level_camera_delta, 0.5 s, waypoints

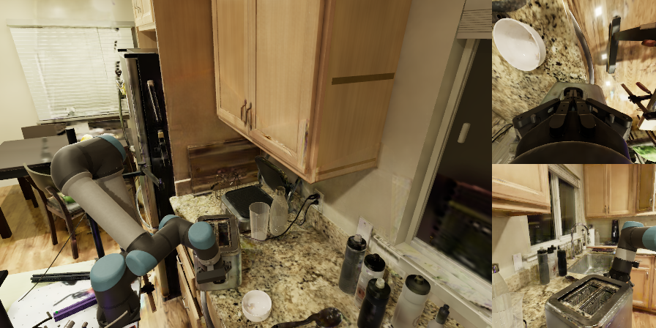R -106 810 750, 10 95 30, -98 14 -11, 1. Camera 919, 0 42 91, 100 0 0

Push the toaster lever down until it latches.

R518438497503488488499
